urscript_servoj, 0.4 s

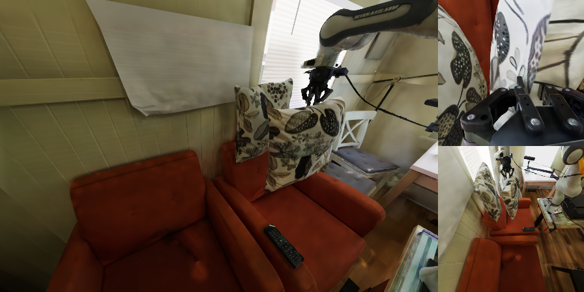R joints 18 21 -36 -76 16 86 -103, 612 -75 375, -12 11 -99, -99 4 12, 24. Camera 256 663 548, 73 -45 -52, -50 -86 3
servoj([0.3223, 0.3616, -0.6215, -1.3292, 0.2847, 1.4993, -1.7927])
rq_move(184)

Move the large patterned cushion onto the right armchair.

servoj([0.3175, 0.3725, -0.6105, -1.3035, 0.3253, 1.4863, -1.8013])
rq_move(255)
